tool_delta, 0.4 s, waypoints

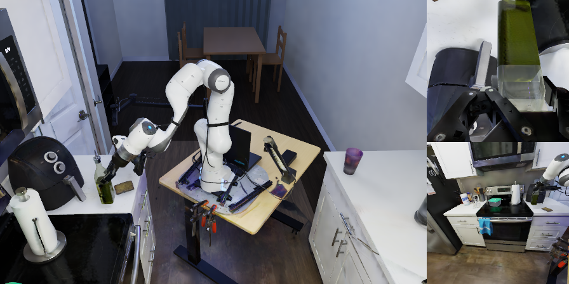R -494 942 1114, -66 75 -3, 5 1 -100, 59. Camera 1160, 0 56 83, 100 0 0

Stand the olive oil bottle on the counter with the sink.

R492509316466498463460
